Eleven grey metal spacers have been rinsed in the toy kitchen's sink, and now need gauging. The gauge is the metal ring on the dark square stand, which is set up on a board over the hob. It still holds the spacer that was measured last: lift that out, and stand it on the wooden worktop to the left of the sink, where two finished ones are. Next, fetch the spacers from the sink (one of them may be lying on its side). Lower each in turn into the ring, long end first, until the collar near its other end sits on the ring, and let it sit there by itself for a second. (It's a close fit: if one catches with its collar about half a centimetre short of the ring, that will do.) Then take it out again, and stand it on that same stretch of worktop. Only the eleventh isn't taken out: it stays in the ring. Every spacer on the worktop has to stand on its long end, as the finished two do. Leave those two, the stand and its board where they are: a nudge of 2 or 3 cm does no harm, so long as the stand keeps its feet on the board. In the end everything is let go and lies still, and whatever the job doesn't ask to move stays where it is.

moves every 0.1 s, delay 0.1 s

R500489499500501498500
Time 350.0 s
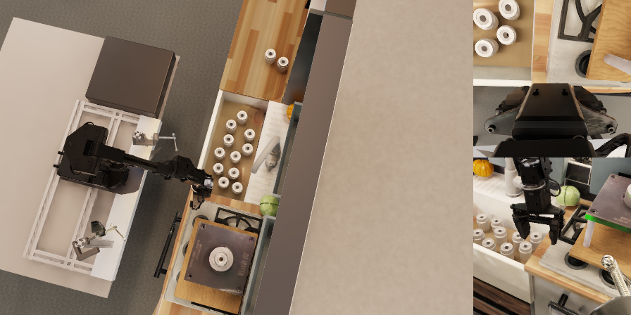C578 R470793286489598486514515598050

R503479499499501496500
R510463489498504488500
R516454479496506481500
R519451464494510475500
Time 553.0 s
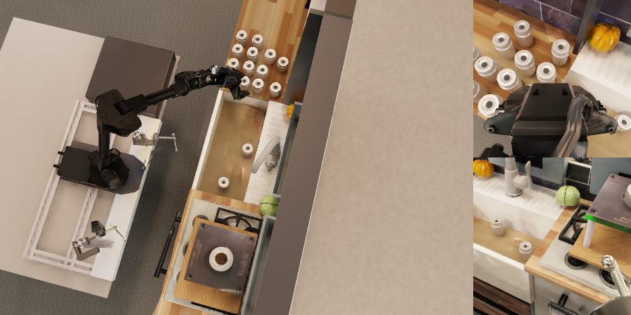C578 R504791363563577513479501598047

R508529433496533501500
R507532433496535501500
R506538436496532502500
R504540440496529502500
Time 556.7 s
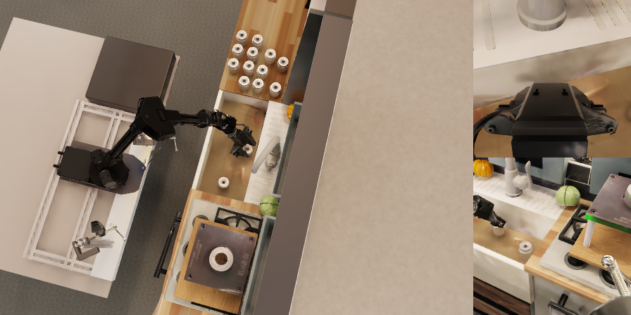C578 R508823325554576464550505587034

R500500500500500500467
R500500500500500500467
R500487499
R501474498499501499490
R501464498
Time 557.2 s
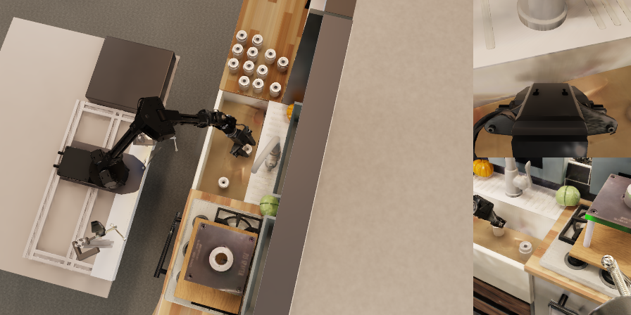C578 R507822325552577464550506586034

R503455499
R497448490
R491443480501501497490
R485441466501503497490
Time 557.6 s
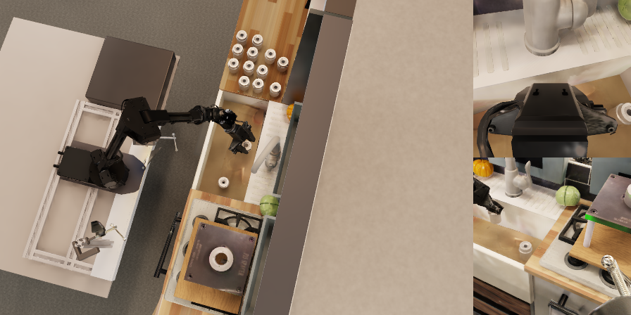C578 R505806323553577465549507587034

R482443458501504496490
R479445453501505495490
R478447451501505495490
R480449448501505495490
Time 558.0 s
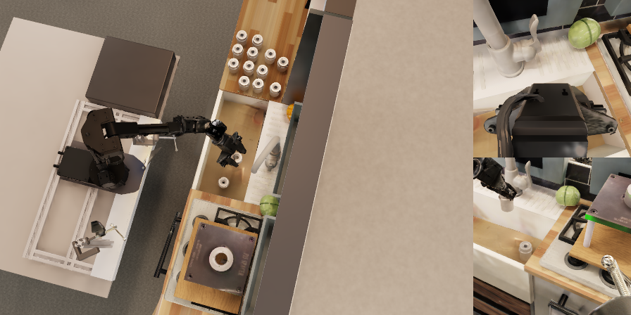C578 R497787307554576463551505586034

R481451447501505495490
R483453443500506495490
R484454441500506494490
R487458438500506494490
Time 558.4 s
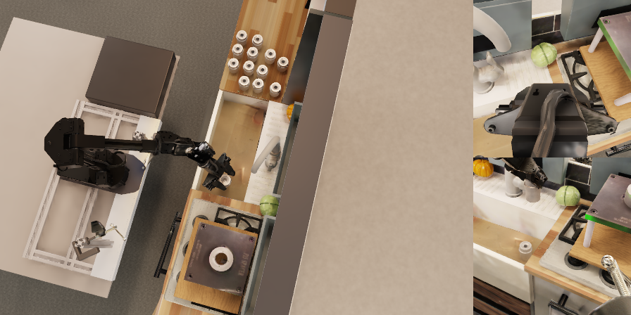C578 R491774291553576462553505585034

R490458435500507494490
R494460432499507494490
R495463431499507494490
R496471432499507495490
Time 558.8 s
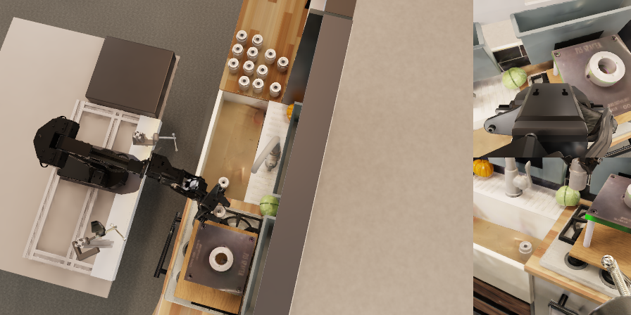C578 R489759266556573461556501583034

R498480435499506497490
R499491446499505498490
R498499456499504498490
R498506475
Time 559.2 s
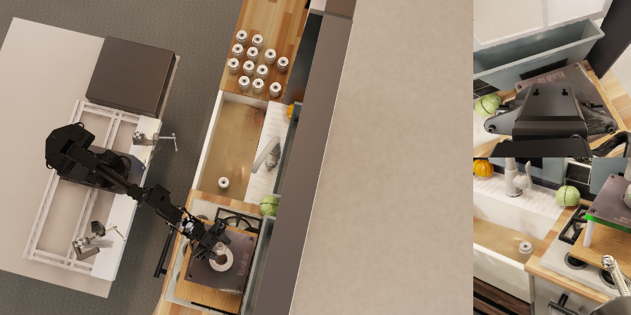C578 R489756248555573459559501581034

R499507487
R500502495
hold
R499497498
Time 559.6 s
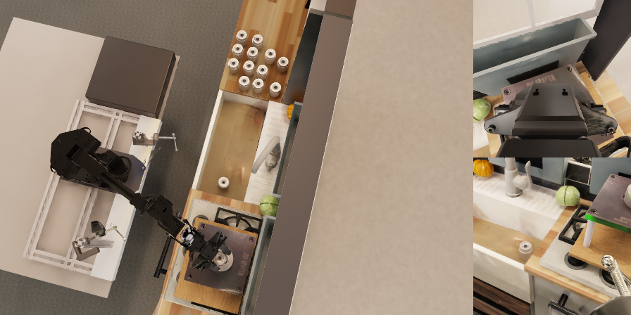C578 R489759243555572458560500580034

R499496498
R499496499
R500497499
R500497499
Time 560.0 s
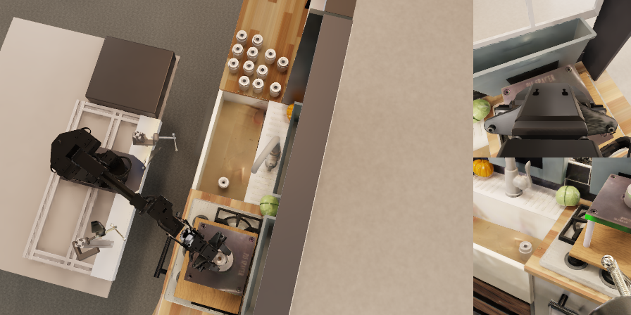C578 R489759243555572458560500580034

R499497499
R500499500
hold
hold
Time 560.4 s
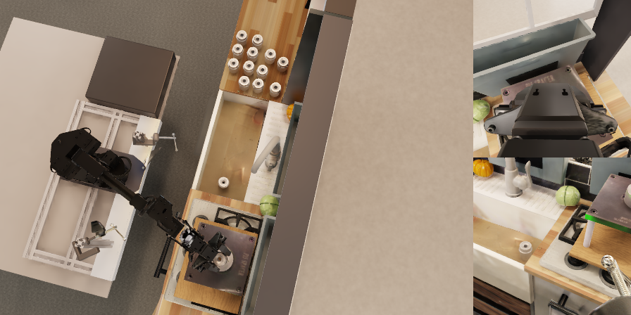C578 R489759243555572458560500580034

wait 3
R501504501501500500490
R502507502502501499490
R501511503502501500490
R500513503502500502490
R500516503503500503490
